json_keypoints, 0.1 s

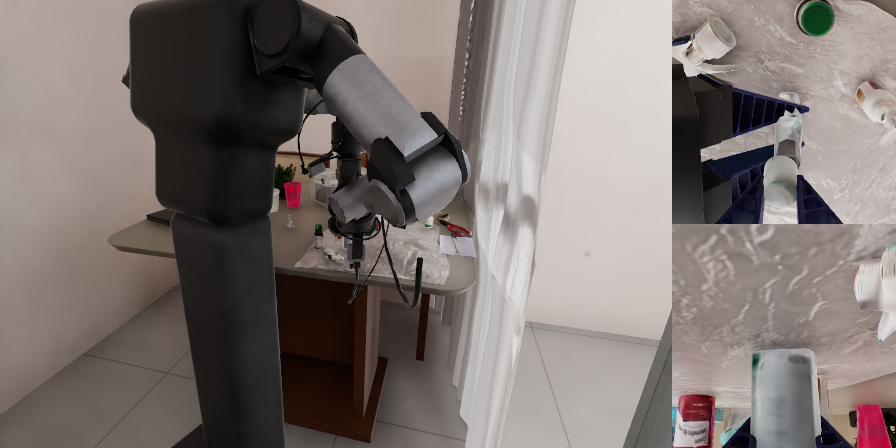R 308 -84 39, 56 46 -68, -63 77 0, 29. L 302 -89 115, -4 2 -100, 71 71 -1, 19. Camera -519 -638 442, 76 55 -35, 59 -81 0
{"right": {"points": [240.3, -140.0, 120.9, 323.5, -103.3, 38.7, 292.4, -65.3, 39.0]}, "left": {"points": [306.4, -90.7, 234.6, 315.9, -75.0, 114.4, 288.3, -102.7, 115.0]}}

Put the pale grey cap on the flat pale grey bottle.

{"right": {"points": [240.3, -140.3, 120.6, 314.2, -92.4, 38.5, 301.6, -76.9, 38.6]}, "left": {"points": [308.0, -89.3, 227.6, 312.1, -79.3, 107.7, 298.0, -93.5, 107.7]}}
